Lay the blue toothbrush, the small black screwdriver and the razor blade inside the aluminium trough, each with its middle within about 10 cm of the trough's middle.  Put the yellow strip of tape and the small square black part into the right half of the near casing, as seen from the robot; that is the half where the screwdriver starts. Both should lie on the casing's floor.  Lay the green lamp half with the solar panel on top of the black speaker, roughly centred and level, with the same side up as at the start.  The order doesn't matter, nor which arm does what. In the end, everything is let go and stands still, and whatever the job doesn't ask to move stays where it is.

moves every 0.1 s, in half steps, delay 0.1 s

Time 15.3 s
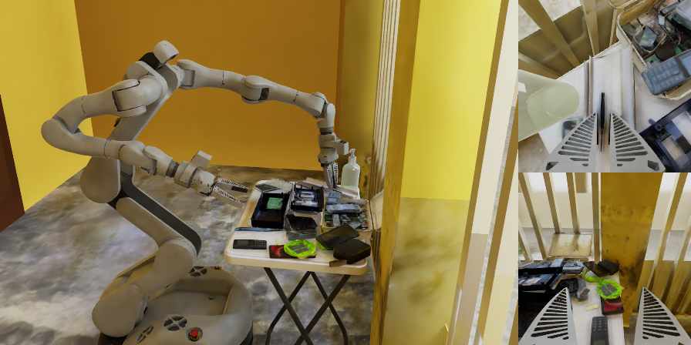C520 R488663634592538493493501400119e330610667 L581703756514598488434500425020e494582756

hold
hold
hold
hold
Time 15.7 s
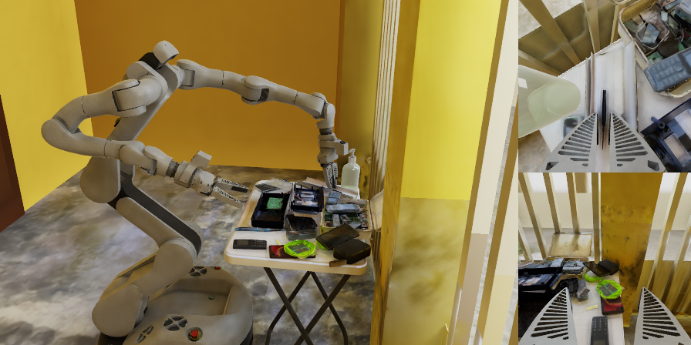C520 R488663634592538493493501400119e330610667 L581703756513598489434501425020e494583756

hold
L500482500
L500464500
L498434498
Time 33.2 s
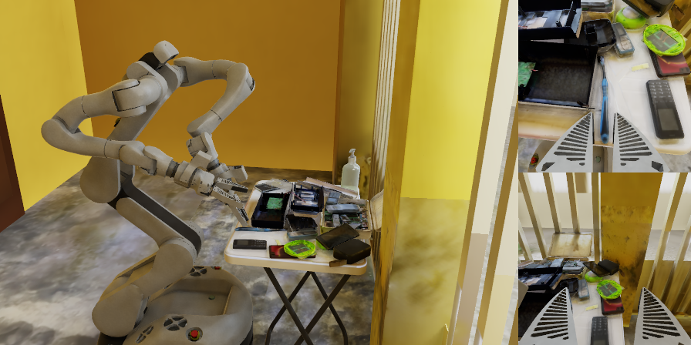C520 R488663634592538493493501400119e330610667 L487705668546589498493501400035e478568716

L496526498e506534503
L496516504500498502495
L496508502500498502495
L500502500500500500492
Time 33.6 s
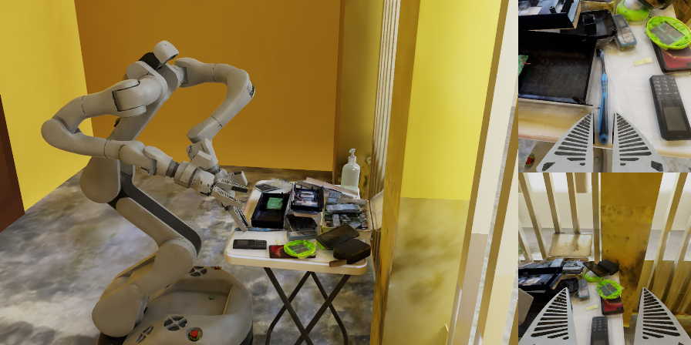C520 R488663634592538493493501400119e330610667 L487708668545589497494500400030e478573716

L500500500500500500492
L500500500500500500492
L500500502500500500492
L500500502500500500492
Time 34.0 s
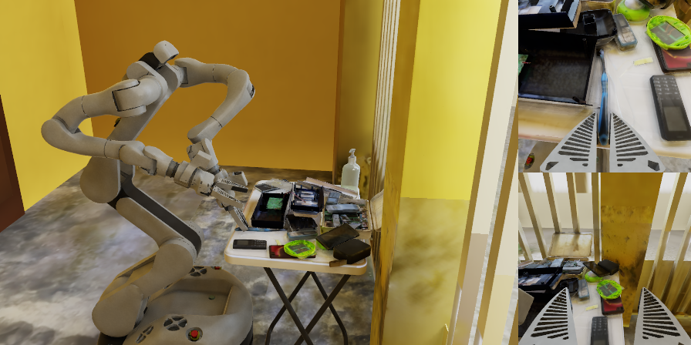C520 R488663634592538493493501400119e330610667 L487708668545589497494500400017e479573716

L500500500500500500493
L498500500500500500493
L498500500500500500495
L498500500500500500495
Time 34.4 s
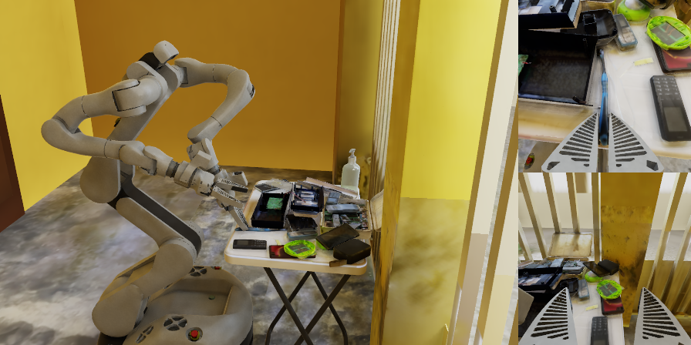C520 R488663634592538493493501400119e330610667 L487708668546589497494500400015e478573716

L499500492502502500506
L500498482
L502494478
L501492474
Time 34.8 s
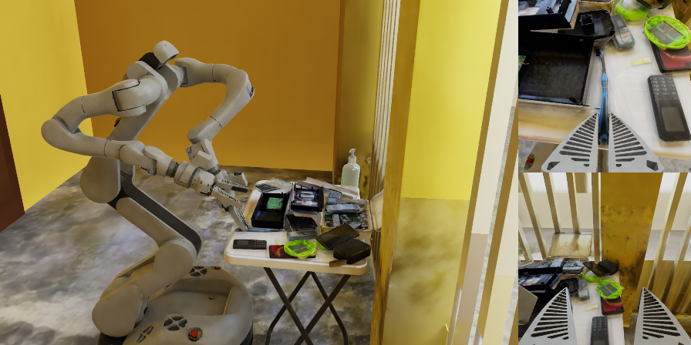C520 R488663634592538493493501400119e330610667 L487707665546589498493501400015e477572714

L500484482
L501476490
L502460496
L498448498
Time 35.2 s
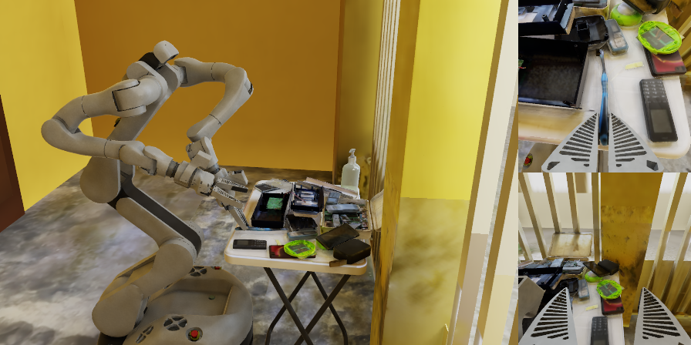C520 R488663634592538493493501400119e330610667 L487703663545589498493501400015e476569714

L502464500
L504486500
hold
hold
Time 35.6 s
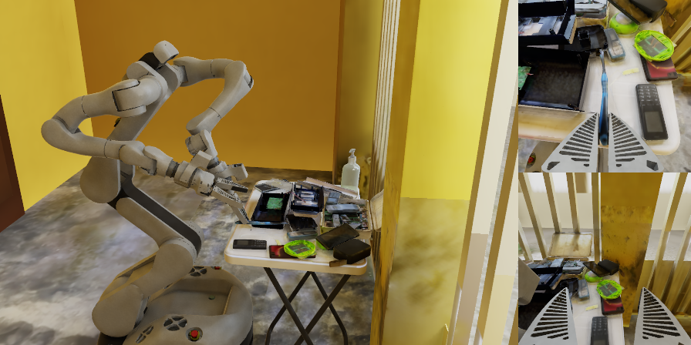C520 R488663634592538493493501400119e330610667 L488699663546589498493501400015e476563714

hold
L498482500500506502500
L498464500500512500500
L509440507500520500500
L517422512498526500500
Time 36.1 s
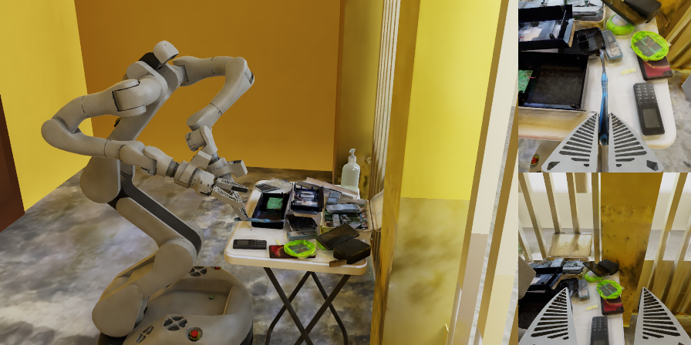C520 R488663634592538493493501400119e330610667 L487690664544589493483501402015e478555721

L540426534498526498500
L554438553500526498500
L570462577500520498500e530444614
L584480590500516498500e527456622
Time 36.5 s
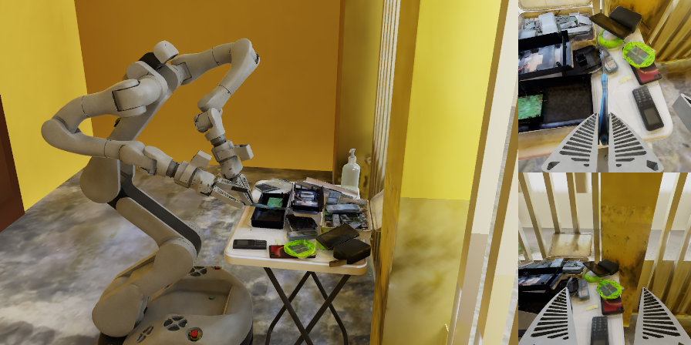C520 R488663634592538493493501400119e330610667 L496681673543589485467501406015e482543736

L585492600500512500500
L584492598498512500500
L586490596498512500500
L586490596500514500500
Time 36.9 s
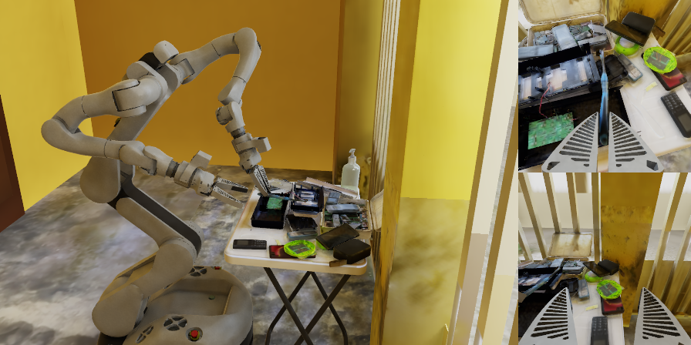C520 R488663634592538493493501400119e330610667 L511682693541589482458501409015e483536758

L590488593500514498500
L592488595498512498500e478484595
L592490595498512498500e480494595
L591492599500510498500
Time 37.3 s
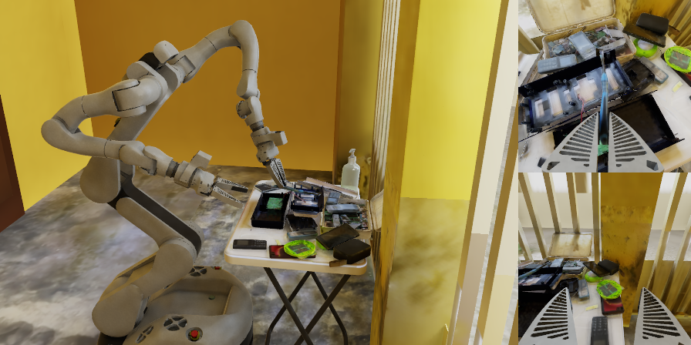C520 R488663634592538493493501400119e330610667 L530681715538589476447501415015e479532776

L591492599500512498500
L591492599500512498500e481516572
L591494601500512500500e486528574
L585500606498510502500
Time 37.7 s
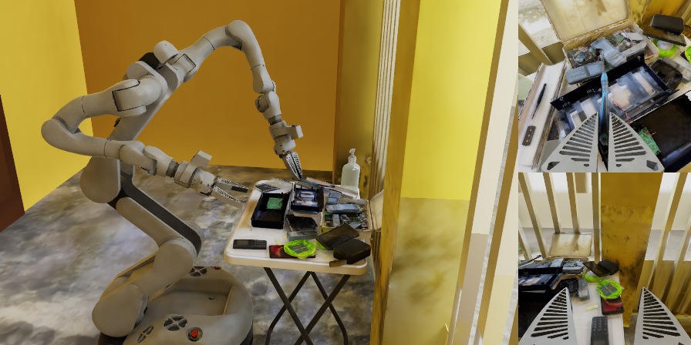C520 R488663634592538493493501400119e330610667 L545680731537589473439501421015e477534787

L584504610500510500500
L585502606502512500500e502542540
L579508598502512500500e508552539
L569522603500506502500
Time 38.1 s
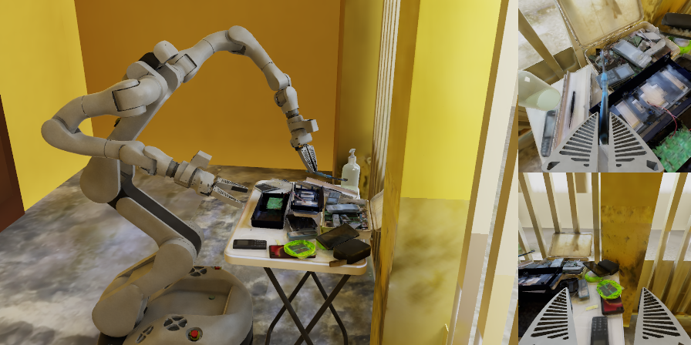C520 R488663634592538493493501400119e330610667 L564680753534589469431501428015e478542794

L548542575500506502500
L539552548
L518572522e523568506
L507584509e521572508
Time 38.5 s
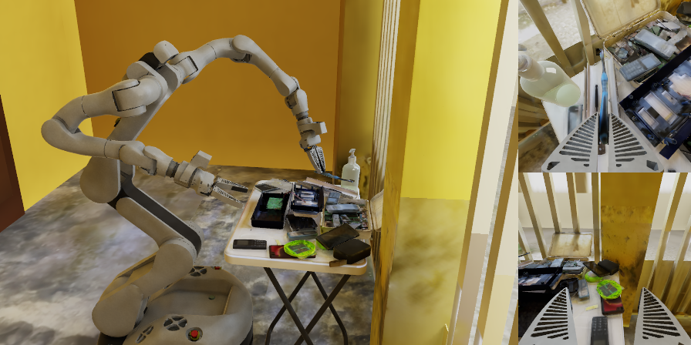C520 R488663634592538493493501400119e330610667 L571690760533589468429501430015e482552795

L490586517
L493564509
L502534500
L502522500
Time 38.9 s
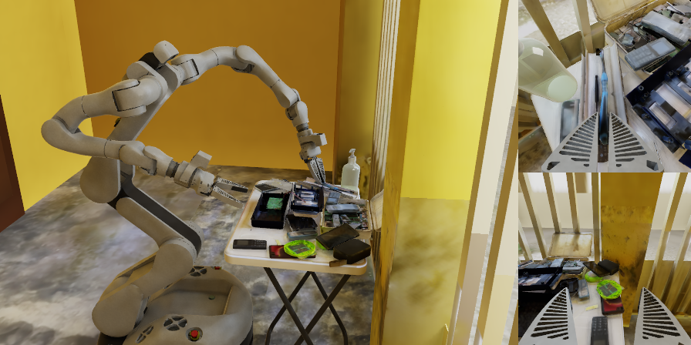C520 R488663634592538493493501400119e330610667 L570700762532589468429500429015e484559795

L504508500500502498514
L504502502500502498511
L504500502500502500506
hold
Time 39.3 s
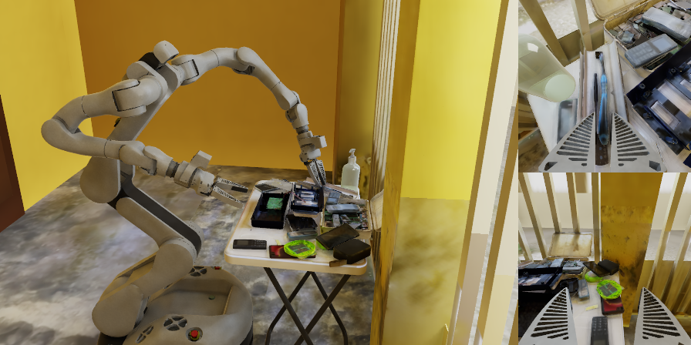C520 R488663634592538493493501400119e330610667 L570701762532589468429500430025e485561795

hold
hold
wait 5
L502482498
L500466498
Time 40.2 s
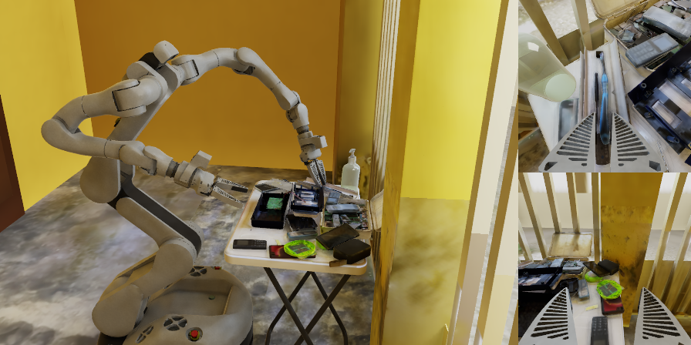C520 R488663634592538493493501400119e330610667 L571699761532589468428501430025e484558795

L492438501
L486422503502498502500
L472418497502496502500
L455426495502494502500
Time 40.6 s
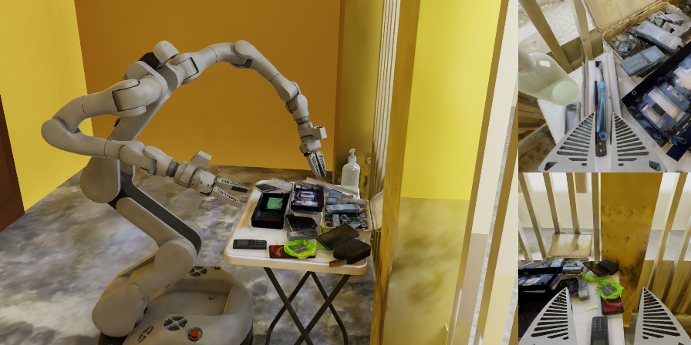C520 R488663634592538493493501400119e330610667 L568687761532590469429501430025e479551800

L424450488500492502500e431466569
L406468482500490500500e420488587
L382488482498488502500
L375492477496488500500
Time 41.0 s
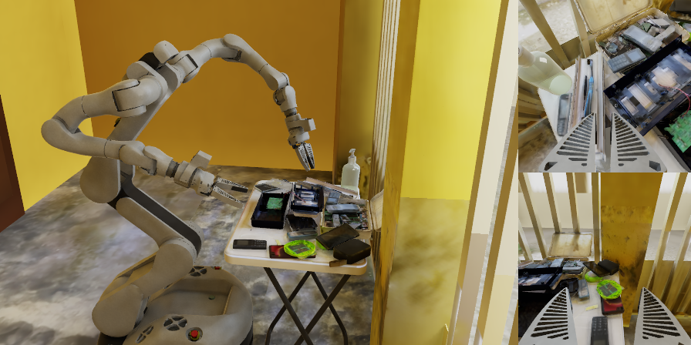C520 R488663634592538493493501400119e330610667 L550681759533590472434502425025e466547812

L381504472496490498500
L390514469496490496500
L413540473493492495500e416598565
L435558475489494491500e430598547
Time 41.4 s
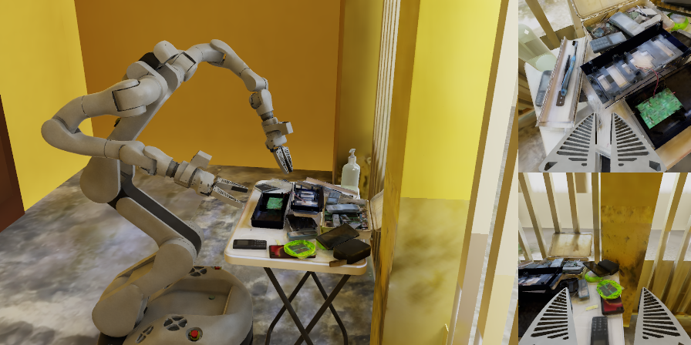C520 R488663634592538493493501400119e330610667 L530684755539588473438503422025e452555824

L444584488489494495500
L490558481489498487500
L497550492493500491500
L482550500494498499500
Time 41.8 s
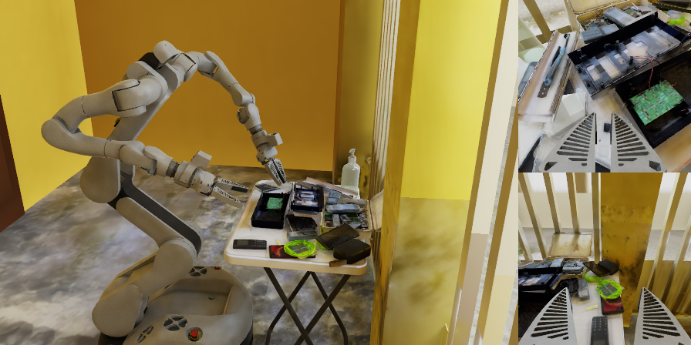C520 R488663634592538493493501400119e330610667 L524699753544584469440502420025e446567828

L490528499
L492514499
L496504500
hold
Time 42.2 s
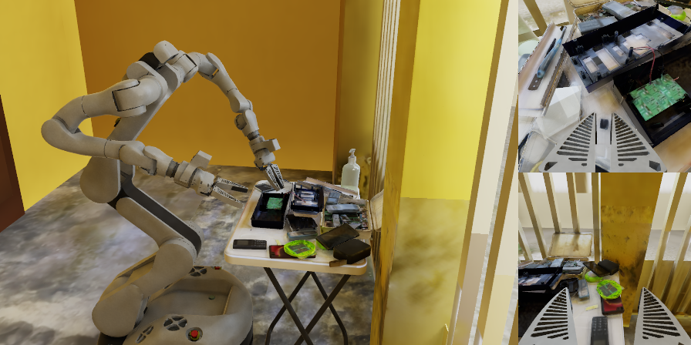C520 R488663634592538493493501400119e330610667 L523702753544584467440501420025e447569828

hold
hold
hold
L498502500500502500500
L498504500500506500500
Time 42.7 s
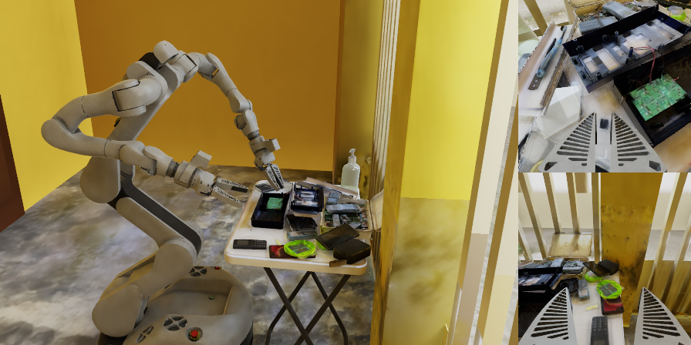C520 R488663634592538493493501400119e330610667 L523702753544584467439500420025e447569828

L500506500500506500500
L500506500500506500500
L500504498500508500500
L500504498500508500500
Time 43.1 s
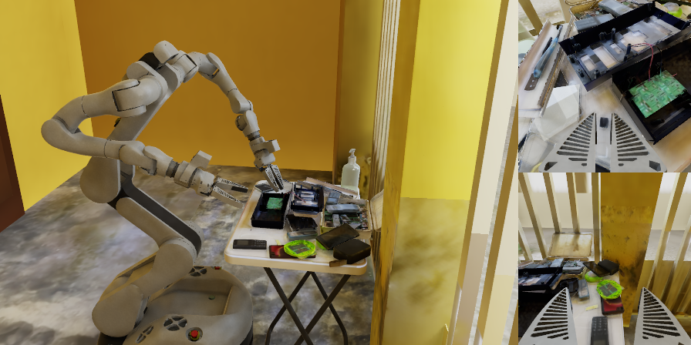C520 R488663634592538493493501400119e330610667 L522703753542584465436500423025e448569828

L502504498500506500500
L502504498500506500500
L500504498500506500500
L500504498500508500500
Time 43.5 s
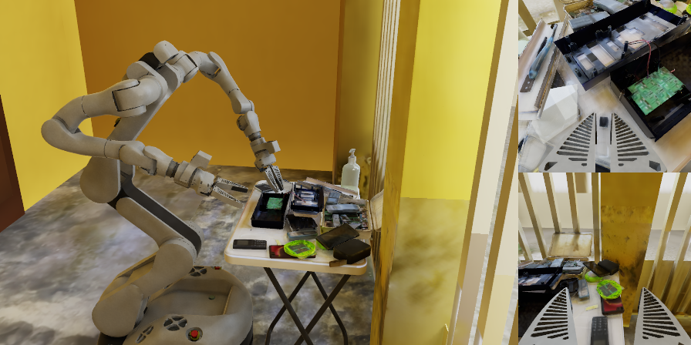C520 R488663634592538493493501400119e330610667 L522705753540584464433500426025e450568827

L502504496500508498500
L502504498500506498500
L500506496
L502508496500504500500
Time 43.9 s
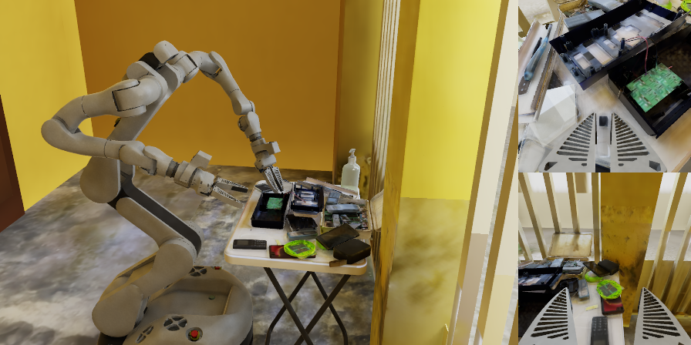C520 R488663634592538493493501400119e330610667 L522706753540584463431501428025e451568826

L500510498
L498512498e498512502
L498510496e496514502
L486518501
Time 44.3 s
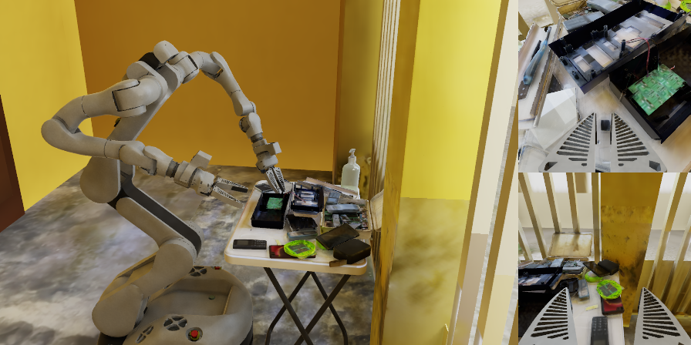C520 R488663634592538493493501400119e330610667 L522707752539584462430501429025e452568826

L492510501
L502502500
L504500498
L500500500
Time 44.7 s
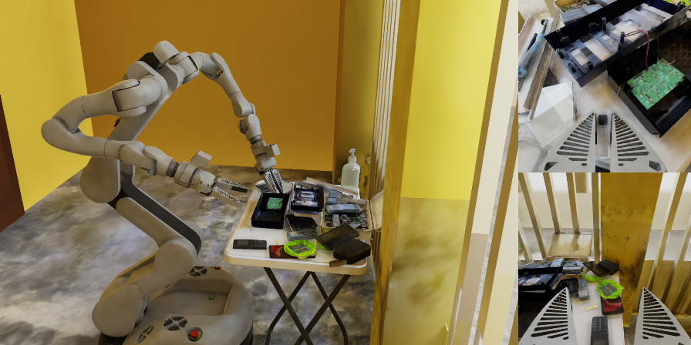C520 R488663634592538493493501400119e330610667 L522708753539584462430501429025e452569826

L500500500
hold
hold
hold
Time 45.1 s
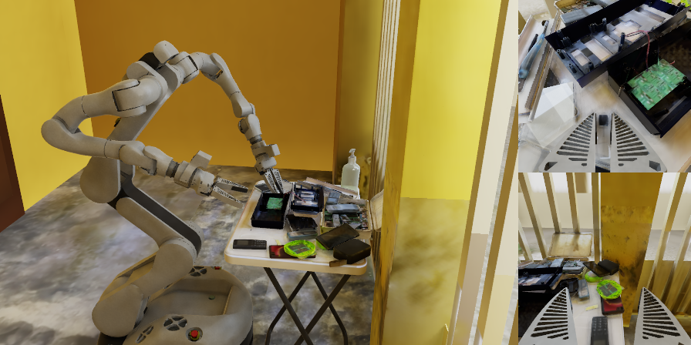C520 R488663634592538493493501400119e330610667 L522708753539584462430501429025e452569826

hold
hold
L500502500
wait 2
L500500500
L500500500
hold
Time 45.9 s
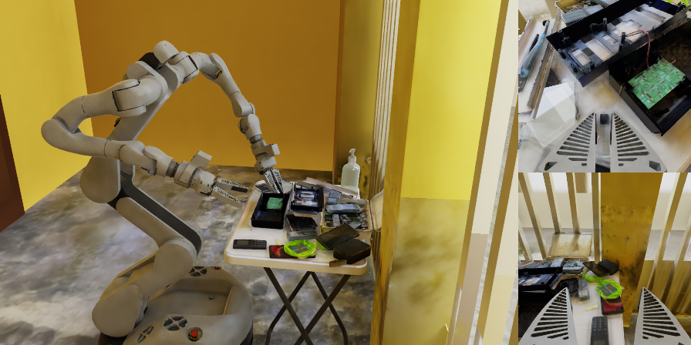C520 R488663634592538493493501400119e330610667 L522708753539584462430501429025e451569827

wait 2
L502498496
L503498492
L503498492
L499498492
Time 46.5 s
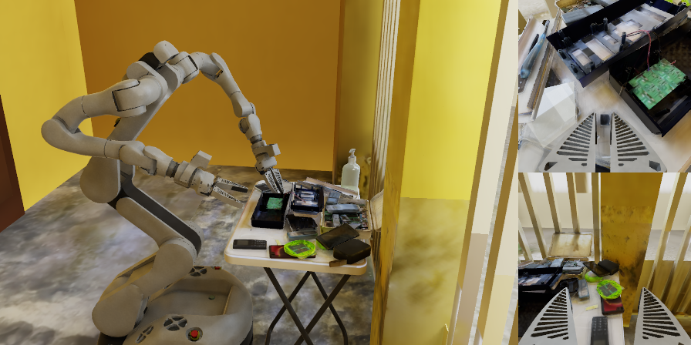C520 R488663634592538493493501400119e330610667 L522708753539584463430501429025e452569826

L499498494
L501496494
L501496494
L501496494
L502498496
L502498496
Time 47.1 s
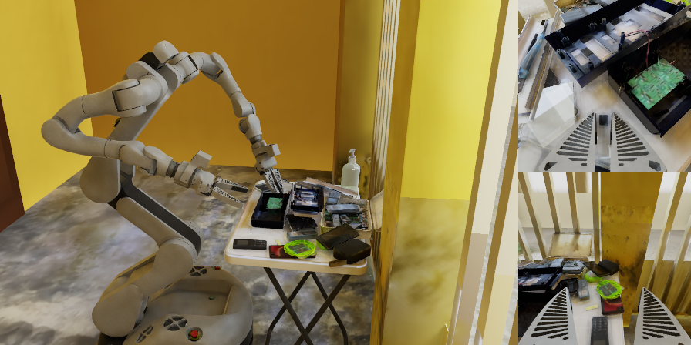C520 R488663634592538493493501400119e330610667 L522708753539584462430501429025e452569826

hold
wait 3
L500500500
L500502500
hold
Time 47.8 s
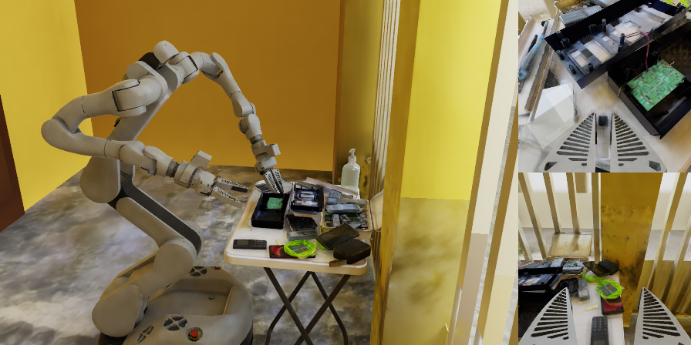C520 R488663634592538493493501400119e330610667 L522708752539584462430501429025e452569826

hold
hold
hold
hold
L500502502
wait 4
L500502500
hold
hold
